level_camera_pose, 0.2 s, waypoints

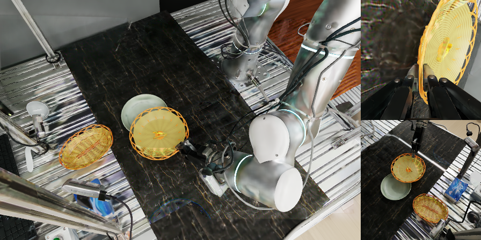R 19 808 299, -54 69 48, -53 -72 45, 4. Camera 894, 3 89 46, 100 -3 0
R505702325446569548447428545004

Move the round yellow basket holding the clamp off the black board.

R475702342459569559459428556000
